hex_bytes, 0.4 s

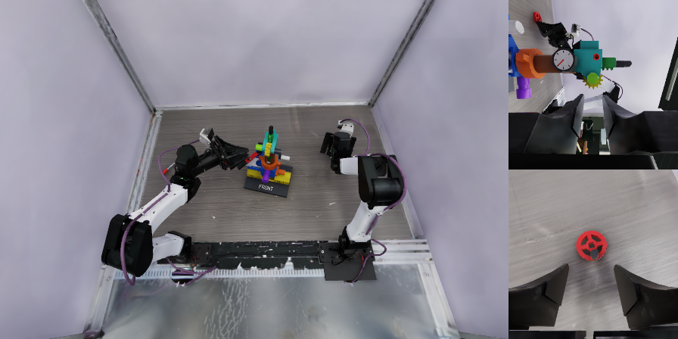R 340 916 621, 24 50 83, 96 -1 -27, 75. L -55 678 444, 86 0 51, 0 -100 0, 32. Camera 956, -3 87 49, 100 3 0

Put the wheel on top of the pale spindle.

81081A8F4800800800281800800800800800800A25
